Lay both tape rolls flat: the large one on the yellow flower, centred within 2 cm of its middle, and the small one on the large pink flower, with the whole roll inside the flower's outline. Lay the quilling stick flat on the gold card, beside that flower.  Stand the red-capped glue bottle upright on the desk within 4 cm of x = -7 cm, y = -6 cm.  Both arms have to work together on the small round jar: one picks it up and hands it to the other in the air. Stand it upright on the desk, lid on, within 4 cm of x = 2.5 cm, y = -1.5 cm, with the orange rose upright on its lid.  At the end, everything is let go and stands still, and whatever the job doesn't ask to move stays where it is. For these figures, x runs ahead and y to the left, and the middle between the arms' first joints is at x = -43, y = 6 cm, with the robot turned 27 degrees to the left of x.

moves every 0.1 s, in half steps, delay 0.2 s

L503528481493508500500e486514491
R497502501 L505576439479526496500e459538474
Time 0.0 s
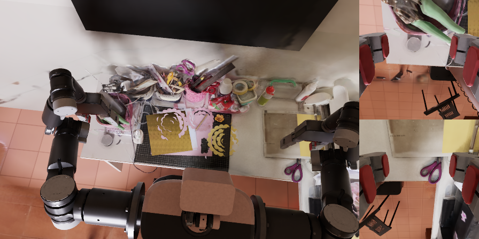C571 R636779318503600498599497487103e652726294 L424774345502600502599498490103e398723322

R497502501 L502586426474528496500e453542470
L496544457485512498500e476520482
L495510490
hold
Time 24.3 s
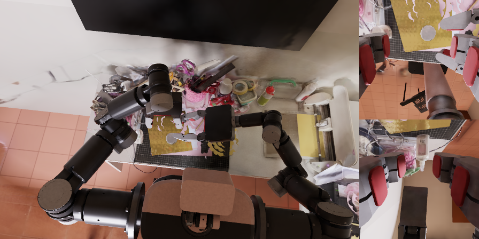C571 R505781339414550505494500400051e620756286 L492770340500600495600500494106e450702323

hold
hold
hold
hold
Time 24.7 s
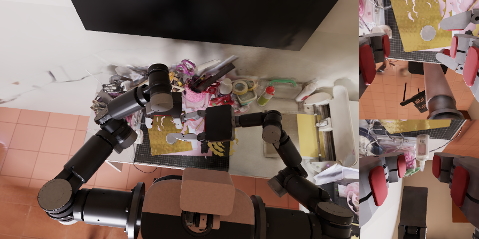C571 R505781339414550505494500400046e620756286 L492770340500600495600500494106e450702323

hold
hold
R500500500500500500505
hold
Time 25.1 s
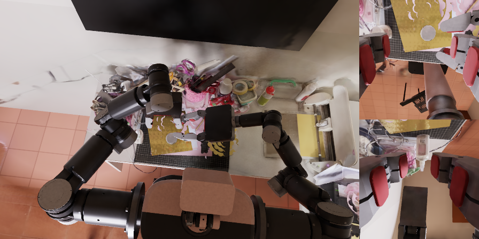C571 R505781339414550505494500400052e620756286 L492770340500600495600500494106e450702323

hold
R500500500500500500505
hold
hold
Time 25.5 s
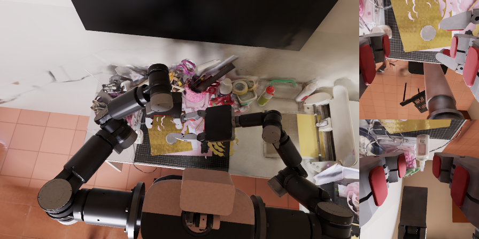C571 R505781339414550505494500400051e620756286 L492770340500600495600500494106e450702323

hold
hold
hold
R500500500500500500505
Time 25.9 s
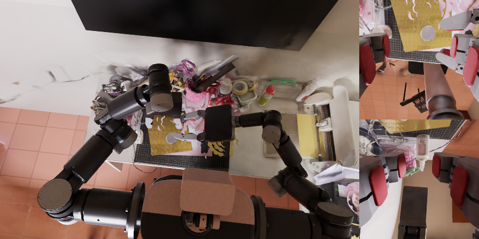C571 R505781339414550505494500400045e620756286 L492770340500600495600500494106e450702323

hold
hold
R500500500500500500505
hold
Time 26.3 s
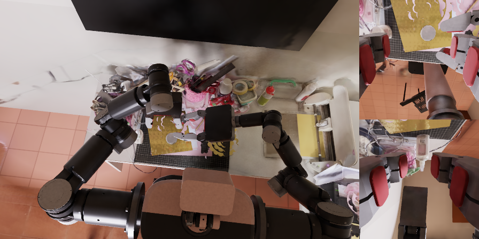C571 R505781339414550505494500400050e620756286 L492770340500600495600500494106e450702323

hold
R500500500500500500505
R510494499500500500518
R520488498500500500516
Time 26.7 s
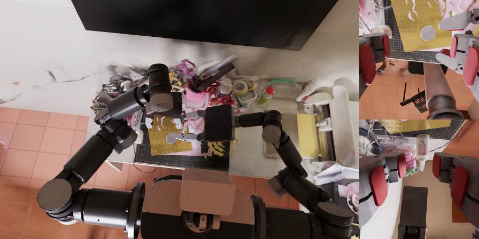C571 R505781339414550505494500400052e621756286 L492770340500600495600500494106e450702323

R519488500500500500505
R519488500500500500519
R524488499500500500521 L500504500
R524486499500500500507 L500506500
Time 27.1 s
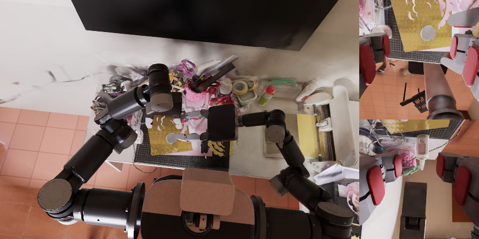C571 R509779338414550505494500400079e623756287 L492770340500600495600500494106e450702323

R524486499 L503504499
R526486500500500500505 L503504499
R526486500500500500520 L503510499
R524486499500502500522 L504514498
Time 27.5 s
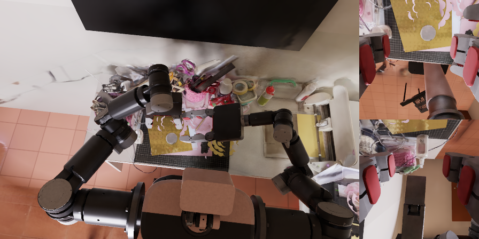C571 R514776338414550505494500400085e626755287 L492770340500600495600500494106e450703323

R524486499500502500507 L507516497
R526488500 L507516497
R526486500 L506516499
R519488500 L507522497
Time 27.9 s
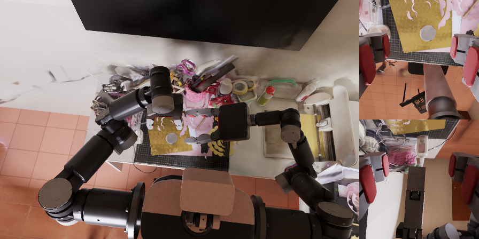C571 R519773338414550505494500400106e629754287 L493773340500600495600500494106e450705323

R514492500 L507526497
R514492500 L507528497
R514492500 L507528497
R514492500 L508528495
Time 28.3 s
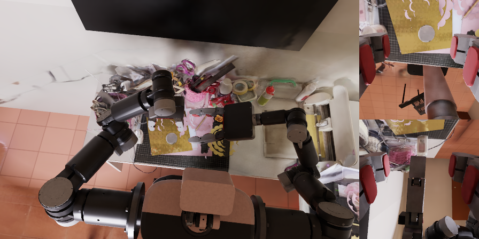C571 R523771337414550505494500400106e632753287 L494778340500600495600500494106e450709323

R514492500 L507528497
R509494501 L507528497
R504498500 L505528496
L505528496
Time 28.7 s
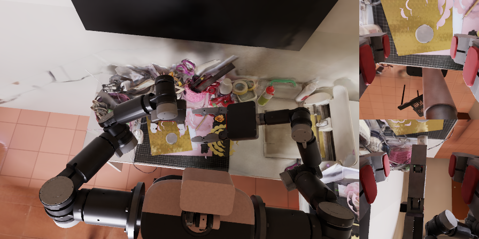C571 R526769337414550505494500400106e633753287 L496784339500600495600500494106e451713322

R503498499 L507528497
R504498500 L507528497
L507528497
R503498499 L506528499
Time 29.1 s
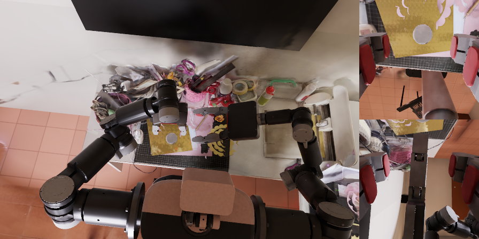C571 R526769337414550505494500400106e634752287 L498790338500600495600500494106e451717322

L504528498
L502528497
L501526498
L503522499
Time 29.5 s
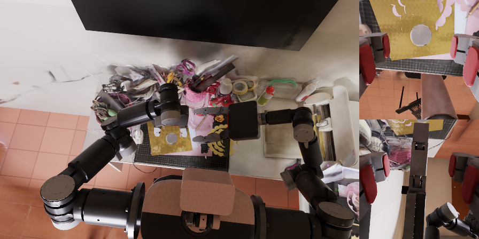C571 R527769337414550505494500400106e634752287 L499796338500600495600500494106e451720321

L503520499
L501518498
L501516498
L503514499
